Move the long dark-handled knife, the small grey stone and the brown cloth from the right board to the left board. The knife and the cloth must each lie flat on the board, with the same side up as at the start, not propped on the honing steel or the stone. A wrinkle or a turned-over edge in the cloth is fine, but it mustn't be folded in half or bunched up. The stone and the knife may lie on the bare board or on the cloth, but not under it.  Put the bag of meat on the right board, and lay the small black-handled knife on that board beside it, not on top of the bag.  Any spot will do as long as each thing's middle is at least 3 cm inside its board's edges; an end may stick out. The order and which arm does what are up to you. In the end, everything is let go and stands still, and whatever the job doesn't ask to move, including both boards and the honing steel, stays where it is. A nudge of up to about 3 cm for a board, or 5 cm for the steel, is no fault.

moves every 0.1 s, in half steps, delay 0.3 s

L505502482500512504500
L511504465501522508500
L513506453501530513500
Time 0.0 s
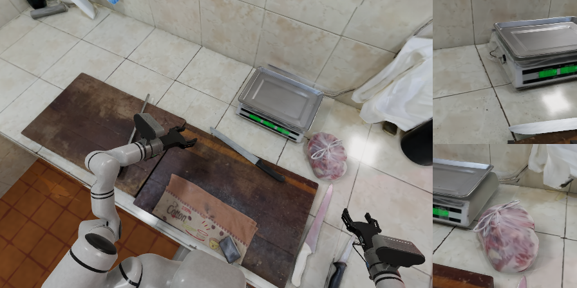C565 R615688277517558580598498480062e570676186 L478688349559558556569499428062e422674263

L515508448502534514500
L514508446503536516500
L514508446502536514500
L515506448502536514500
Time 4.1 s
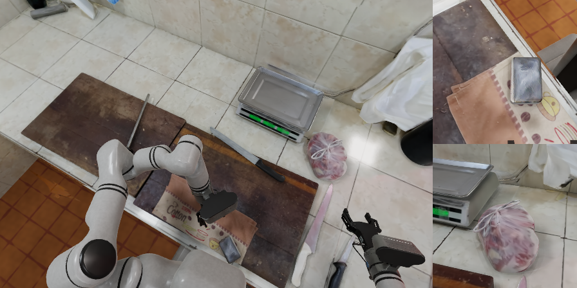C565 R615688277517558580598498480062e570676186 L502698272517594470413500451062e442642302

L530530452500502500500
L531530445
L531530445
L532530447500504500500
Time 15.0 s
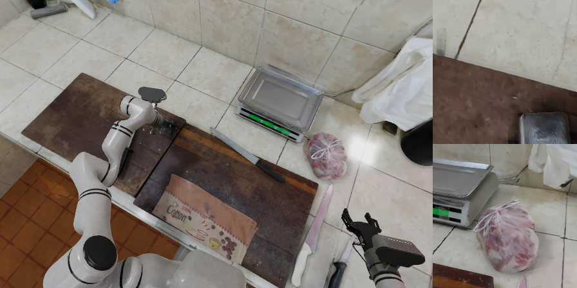C565 R615688277517558580598498480062e570676186 L449720374507594533598500480061e424645297

L535432485503516503500
L555462476503526501500
L564486472503530501500
L550502474501522502500
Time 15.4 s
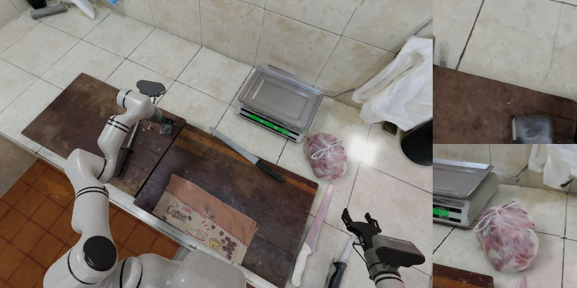C565 R615688277517558580598498480062e570676186 L452709373508594533597500477053e423642298

L551506472501524502500
L558504468503528503500
L554504473503524501500
L554506473501526502500
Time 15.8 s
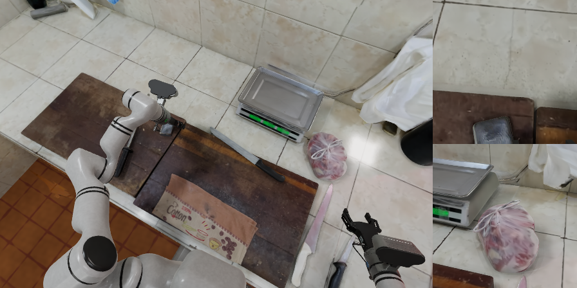C565 R615688277517558580598498480062e570676186 L462706369513593534592502460053e423642298

L561506469501528502500
L558502473501524502500
L555502472503524501500
L563502469503528501500
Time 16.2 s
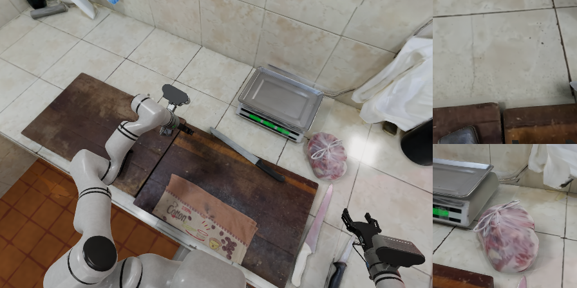C565 R615688277517558580598498480062e570676186 L473706364518593533583504444053e425644298

L556504474503526501500
L559502475503526501500
L564502470503528501500
L558500473502524499500
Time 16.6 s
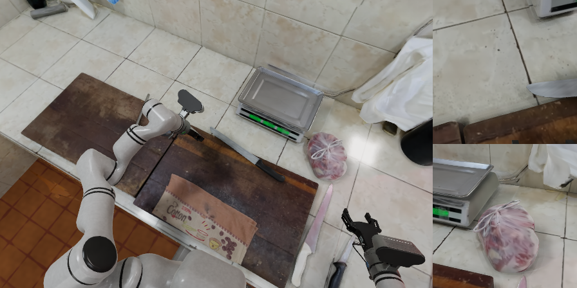C565 R615688277517558580598498480062e570676186 L484707358522593531572506430053e428645298

L556500474503524501500
L564502470503528503500e538506503
L559500475503524501500e536506502
L555504472501524502500
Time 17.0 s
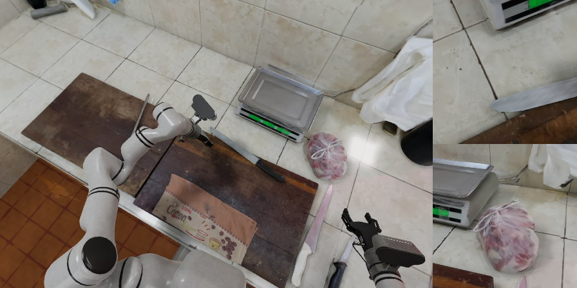C565 R615688277517558580598498480062e570676186 L496707353527592528557508418053e433646299

L561504469501528502500
L558502473500524500500
L556502474503524501500
L561504469503528503500
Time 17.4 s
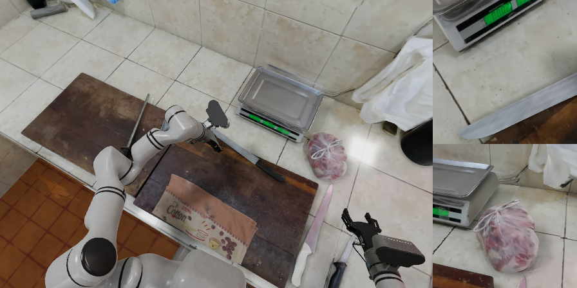C565 R615688277517558580598498480062e570676186 L506707348530592525542510410053e439646300

L557502471503524501500
L558500473503524501500
L562502471501528502500
L558500473500524500500
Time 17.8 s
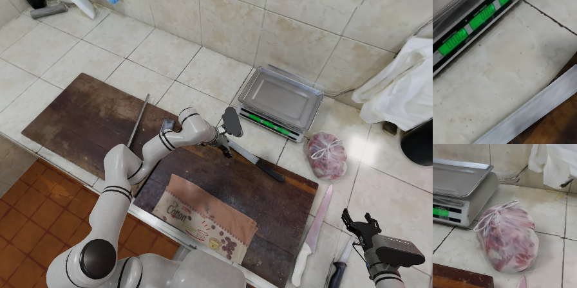C565 R615688277517558580598498480062e570676186 L518708343533592520525512404053e445645300

L556502474503524501500
L563504469503528503500
L556502469501524502500
L555500472501522502500
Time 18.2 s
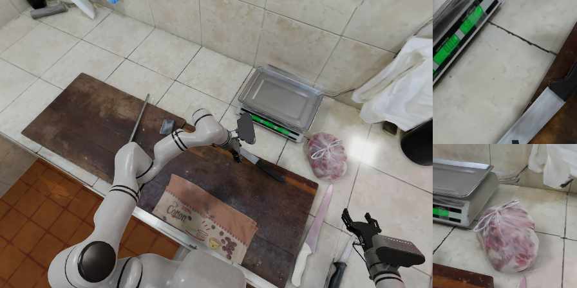C565 R615688277517558580598498480062e570676186 L528708338536592516508514401053e453643301

L552502475503524501500
L554500473503522501500
L531502482501512502500
L526502484500512500500
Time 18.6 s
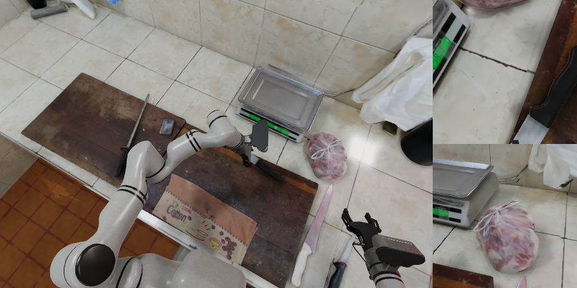C565 R615688277517558580598498480062e570676186 L539708333537592511490516402053e462641300

L525502487500512500500
L527500486500510500500
L523500488501508502500
L517502488501508502500
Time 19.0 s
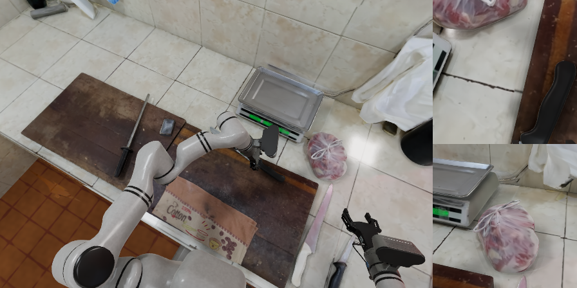C565 R615688277517558580598498480062e570676186 L546709330537592508480516403053e468638298

L515500489500508500500
L514502492500506500500
L517500493500506500500
L516500491
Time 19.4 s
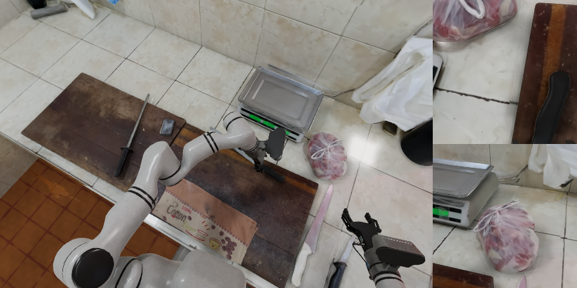C565 R615688277517558580598498480062e570676186 L549709328537593506474517405053e472636297

L510500493
L503502497
L501500497
hold
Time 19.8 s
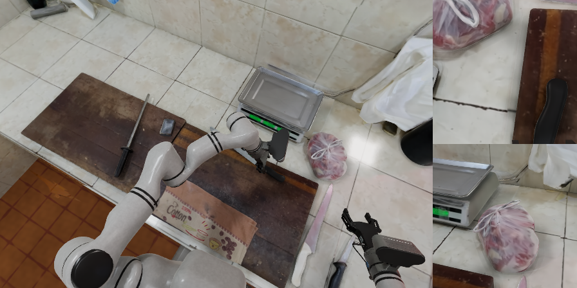C565 R615688277517558580598498480062e570676186 L552709327538593505471517406053e474635296

L510500502499498492500
L516500506497496484500
L517502510496494480500
L517502510495492483500
L515502509496494486500
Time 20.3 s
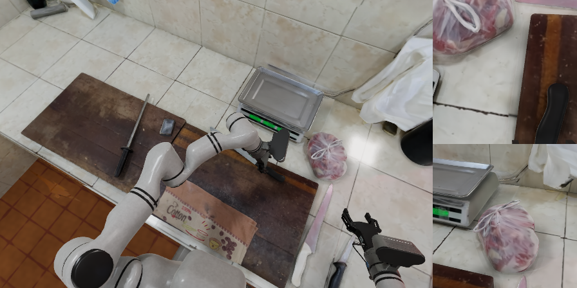C565 R615688277517558580598498480062e570676186 L554708327541591505472518406053e474636296

L510502502496498491500
L510502502496498491500
L511502506497496488500
L511504506497494488500
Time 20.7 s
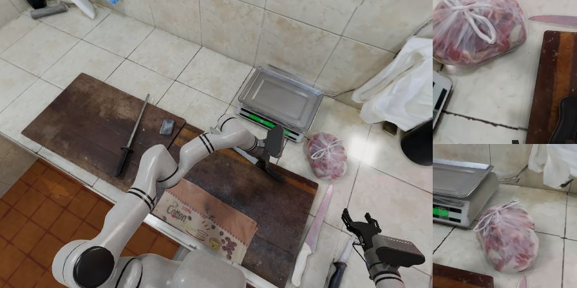C565 R615688277517558580598498480062e570676186 L557708329552586504478518404053e469641297

L512502503497496488500
L509500501497498493500
L502502499
hold
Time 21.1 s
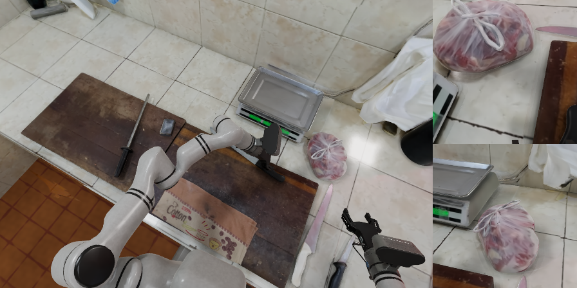C565 R615688277517558580598498480062e570676186 L559708330557582504482518403053e467643296

hold
hold
L496504495502502506500
L491506493502504510500
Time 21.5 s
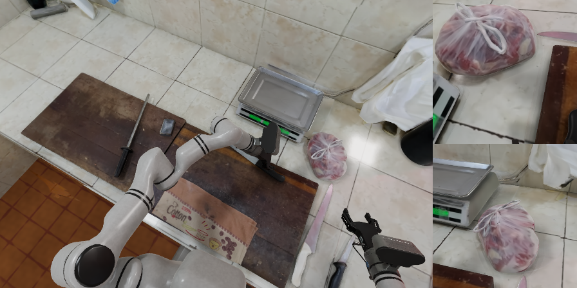C565 R615688277517558580598498480062e570676186 L560708330559581504483517403053e467644296

L488506492503506512500
L487504495504506514500
L490504498504504509500
L490502498504504509500
L486506497503504512500
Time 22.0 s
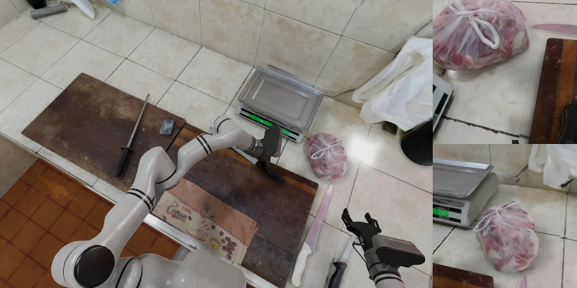C565 R615688277517558580598498480062e570676186 L558710329554584503479517404053e469642296

L487506495504504514500
L487506495504504514500
L487506495504504514500
L489504496502504510500
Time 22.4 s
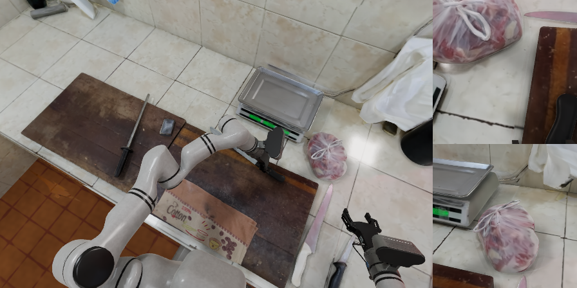C565 R615688277517558580598498480062e570676186 L556711328548588503475517405053e471640296

L494508496502502506500
L495512498502502504500
L495516498
L496516500502500504500
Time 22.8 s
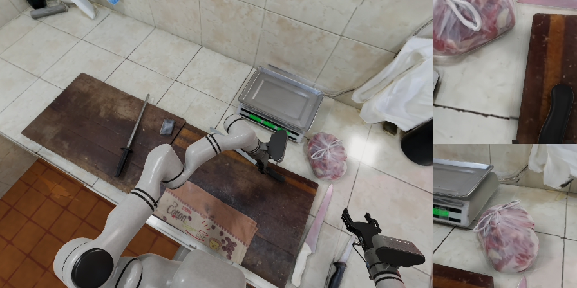C565 R615688277517558580598498480062e570676186 L554712327542591504472517406053e474638296

L497516497
L497516497502502504500
L497516499
L496514500500500504500
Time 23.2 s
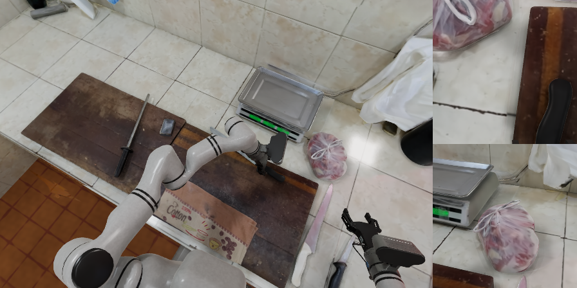C565 R615688277517558580598498480062e570676186 L553714326540591504471517406053e474638295

L496514500
L499510498501502502500
L499510498
L498510501
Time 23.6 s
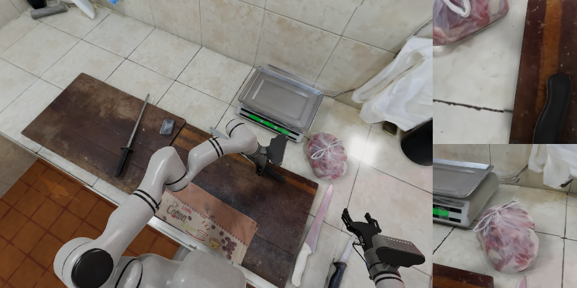C565 R615688277517558580598498480062e570676186 L553717326538592504470517406053e475638294

L498512501
L500512500
L499512498
L500500500
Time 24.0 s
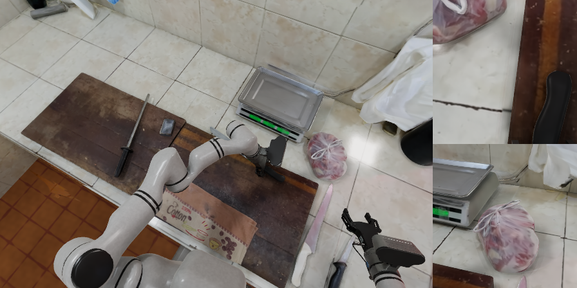C565 R615688277517558580598498480062e570676186 L553719326538592504469517406053e476639294

L500500500500500500500
L500498500
hold
hold
